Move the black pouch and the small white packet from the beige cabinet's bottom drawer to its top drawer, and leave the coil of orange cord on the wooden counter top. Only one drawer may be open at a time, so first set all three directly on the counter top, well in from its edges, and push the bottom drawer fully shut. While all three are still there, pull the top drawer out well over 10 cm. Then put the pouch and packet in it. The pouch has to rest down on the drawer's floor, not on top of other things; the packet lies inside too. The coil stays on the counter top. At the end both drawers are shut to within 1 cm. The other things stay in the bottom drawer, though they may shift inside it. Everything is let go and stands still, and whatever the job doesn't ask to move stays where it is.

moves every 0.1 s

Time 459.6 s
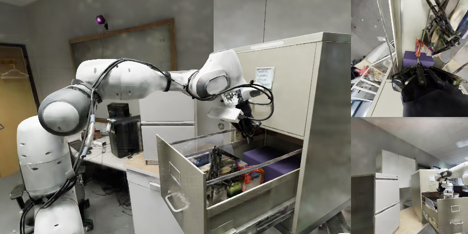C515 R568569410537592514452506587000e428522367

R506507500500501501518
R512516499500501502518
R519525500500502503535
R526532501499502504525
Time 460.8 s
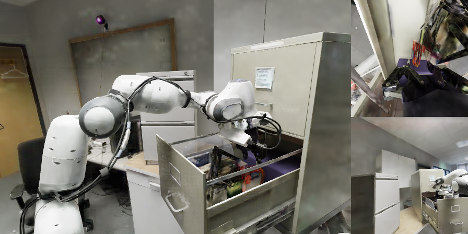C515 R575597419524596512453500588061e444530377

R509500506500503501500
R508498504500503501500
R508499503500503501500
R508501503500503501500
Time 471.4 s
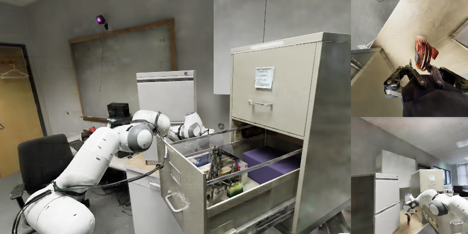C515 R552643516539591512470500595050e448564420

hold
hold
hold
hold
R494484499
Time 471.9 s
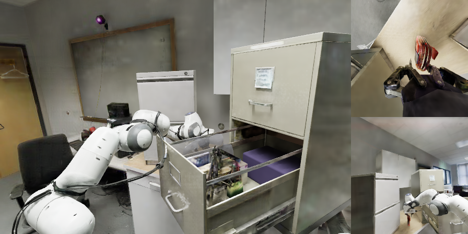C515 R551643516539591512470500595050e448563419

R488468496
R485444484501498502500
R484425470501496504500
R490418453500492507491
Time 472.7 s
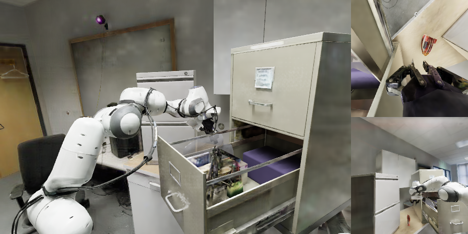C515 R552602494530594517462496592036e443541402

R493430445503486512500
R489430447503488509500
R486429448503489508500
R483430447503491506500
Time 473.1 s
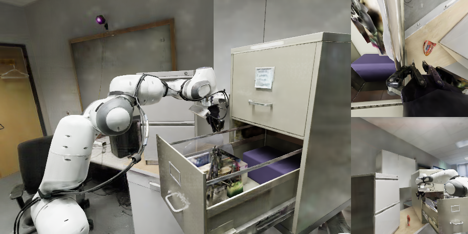C515 R550581474521596520456491589033e440533390

R482432444503492505500
R485448434502493505500
R489464425501494505500
R495492418500495506500
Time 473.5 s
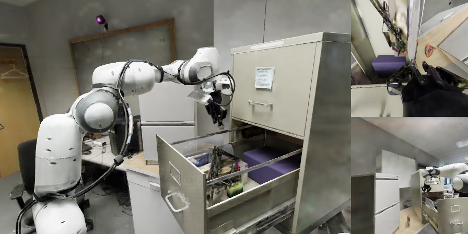C515 R547565453518596520454490588033e435527380

R500513415499496507500
R503534419500496508500
R504546424500497508500
R504555437502497507500
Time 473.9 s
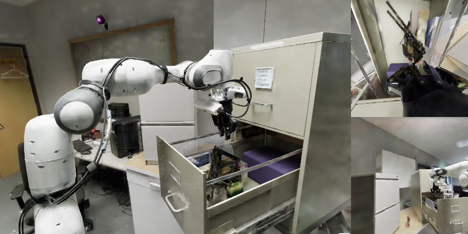C515 R548574425510598516456490589033e431524371

R505558449503497505500
R504562467506497503500
R503564479508497502500
R503553490508497501500
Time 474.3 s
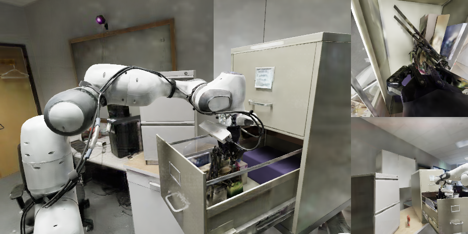C515 R548595412504598517457486589033e430523368

R503541496507497500500
R505520501506498498500
R507505505505498497500
R508495506504498497500
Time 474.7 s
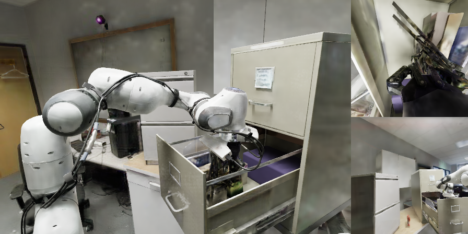C515 R547605410502598519457483589033e430523367

R509490506504497497500
R509490506504497497500
R509491506504497497500
R508493504503498498500
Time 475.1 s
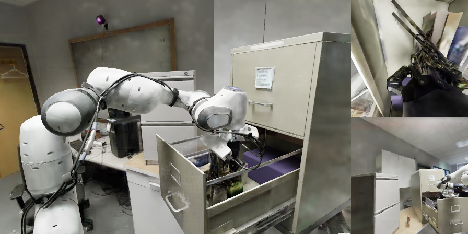C515 R548603411503598522456482588033e430523367

R507495502
R506497502
R505498502
R503500502
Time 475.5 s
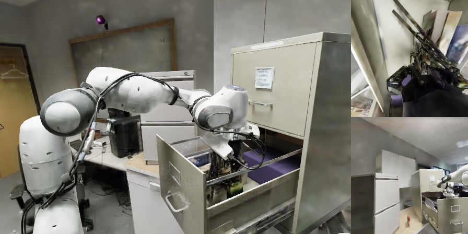C515 R549602411505597523455481587033e430523367

R502502502
R502503501
R502503500
R502502500
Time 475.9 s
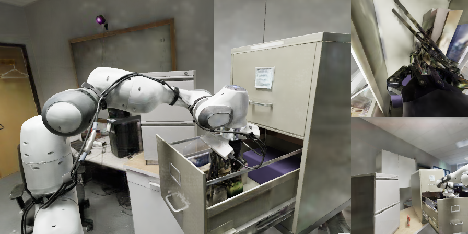C515 R549602412504597523455481587033e430523367

hold
hold
hold
R498499500
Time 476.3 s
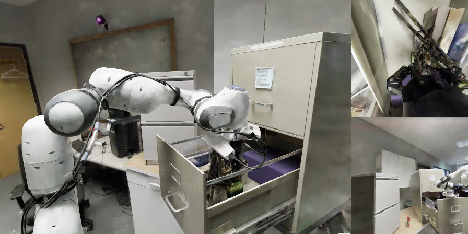C515 R550603412504597523455481587033e431523368

R497499499
R497499499
R498500499
R498499500
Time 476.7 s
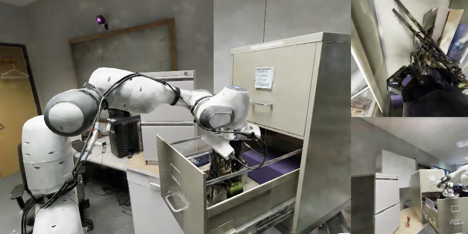C515 R549603412504597523455481587033e431523368

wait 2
R502513504
R504526508
R506533510
R508536510
R509533508
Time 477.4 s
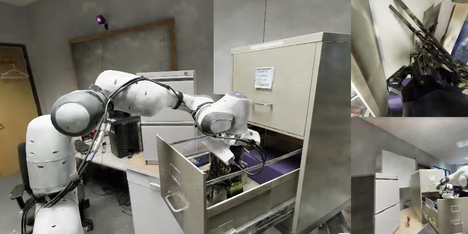C515 R550610414502597523456480587033e434524370

R509528507
R507518505
R505511503
R503506502501499497467
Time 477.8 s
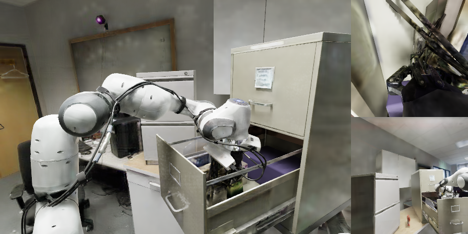C515 R551615415502597522456481588031e436525371

R503504501501498497467
R502504501501498497470
R502504501500499497480
R501504500500499498489
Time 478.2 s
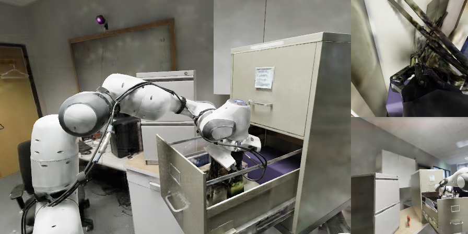C515 R552615415503597523455481587010e436525371

R500503500500499499490
R499503500500499499490
R498503500
R498503500
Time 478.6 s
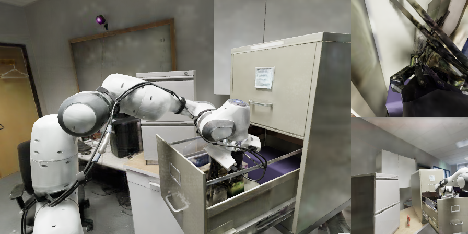C515 R552615415504597523454481587010e436525371

R498503500
R498503500
R498503500
R498503500
R498503500
R498503500
R504493497500505501490
R510484494500509501490
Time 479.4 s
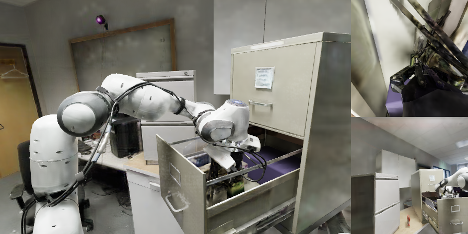C515 R552615415505597523455481587009e435525371

R511462492500509501490
R513440490500509501490
R512414496500507497490
R511395502500505493490
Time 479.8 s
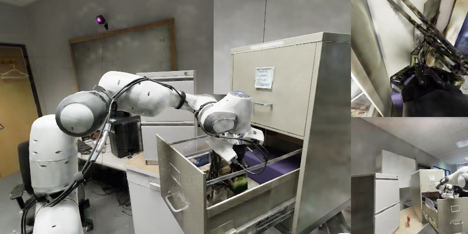C515 R555604415507597525459480589009e434525370

R508387508499504488490
R505385512499503485490
R501388518499503484490
R499392522499504483490
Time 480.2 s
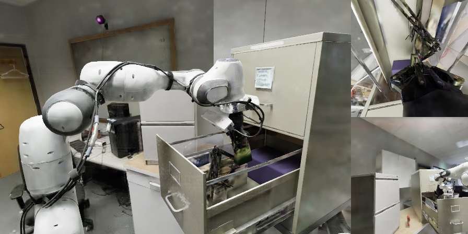C515 R557575421521594527457484589009e429523368

R492401534499504485490
R487410543500504487490
R478428557501503490490
R472443565502503493490
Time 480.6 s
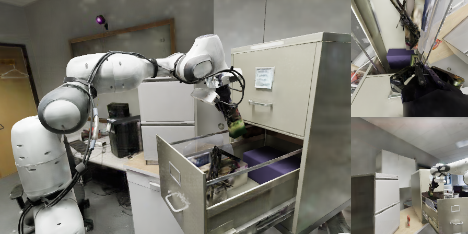C515 R552553437532590530454487588009e424521368

R467463570502504497491
R465476573502504499491
R467491572502505501491
R471501573502506502491
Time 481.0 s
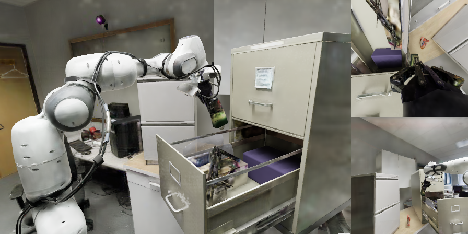C515 R538551461530589533454484587009e423522372

R477514571502507502491
R481523571502508503491
R484532568501509504491
R486538565501509504491
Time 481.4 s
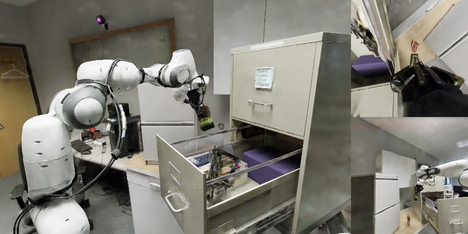C515 R527563484525591534458479588009e426524379

R488544561501510504491
R490547559501510505491
R491552555501511505491
R492554553500511505491
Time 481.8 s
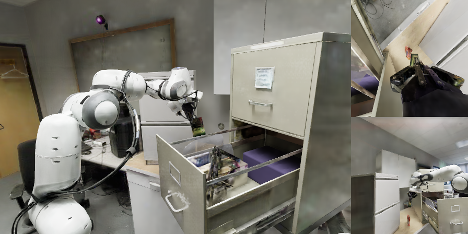C515 R520582502519593532465476590009e430528389

R494558550500511505491
R495560548500511505491
R498563543499511505491
R501566540499511505491
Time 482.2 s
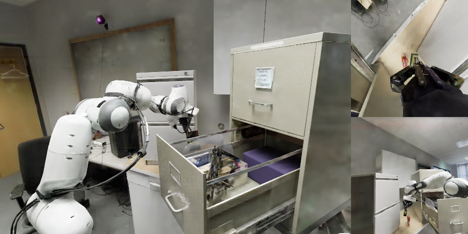C515 R514607514514595529473475593008e434535399

R506569530498511504491
R510571523497511504491
R513566516496511503491
R515560512496510502491
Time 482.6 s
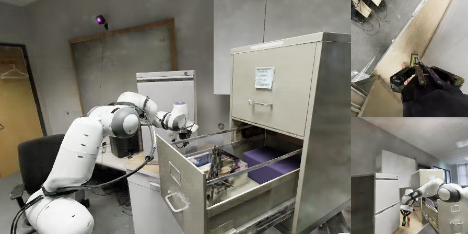C515 R512633519510597523481479596008e439543408

R516541510497508500491
R516525509499507499491
R516511508499506498492
R516503507500506498492
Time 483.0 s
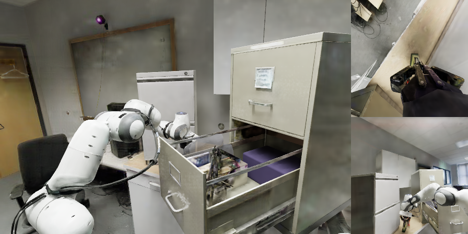C515 R512647520509597521485481597008e441549412

R515501506500505498492
R515506505500505498492
R515506505499504498492
R515506505499504498492
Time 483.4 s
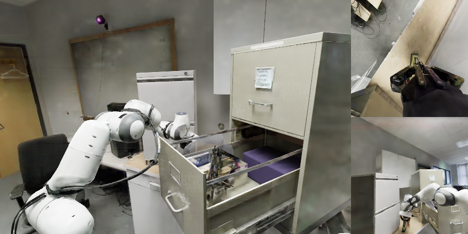C515 R512647520509597521486480597008e442549413

R514505504499504498528
R514505504499504498528
R515504504499504498526
R515500504500504498517
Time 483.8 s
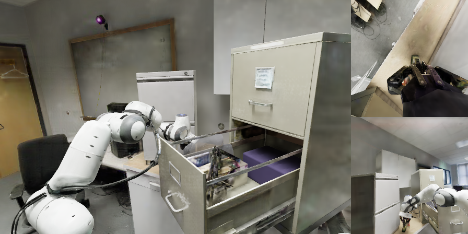C515 R513650520509598520487481597032e442551414

R514494505500503497507
R510490505500502498500
R505490503
R501494501
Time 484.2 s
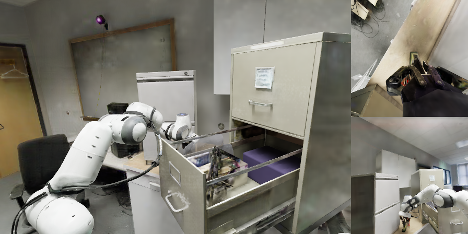C515 R517649522512597521489481597035e443552415

R498498498
R497501497
R497501497
R497501498
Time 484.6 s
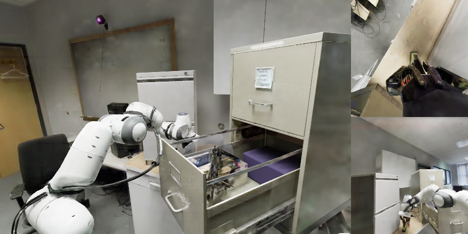C515 R516648521512597520489481598035e443552414

R498500499
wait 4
R497484497
R495468494
R492449505503498498508
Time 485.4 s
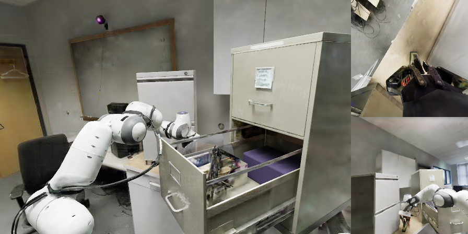C515 R516645522512597520489481598036e442551414

R488434515506496496508
R487437526507493495515
R486447531508492494509
R491452514506488494513
